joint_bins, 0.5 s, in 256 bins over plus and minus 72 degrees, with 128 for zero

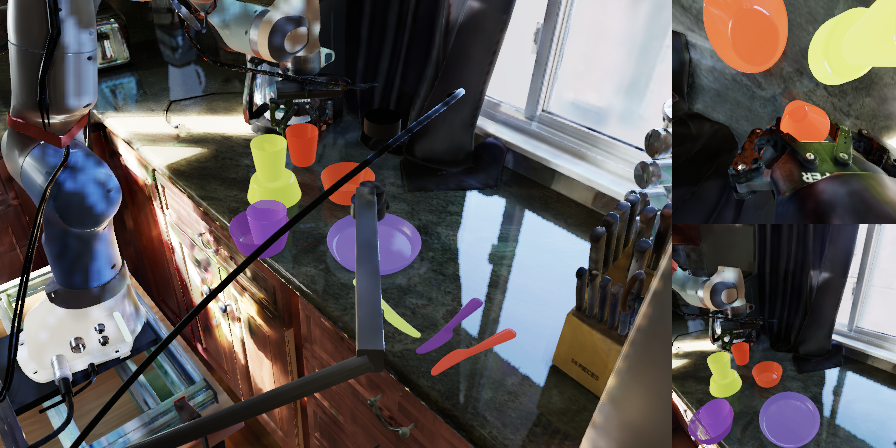R joints 5 13 10 -121 -3 135 -43, 552 144 73, -1 0 -100, -86 51 0, 77. Camera -147 -859 746, 50 62 -60, 78 -62 0

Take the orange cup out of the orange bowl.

128 128 128 128 128 128 128 107
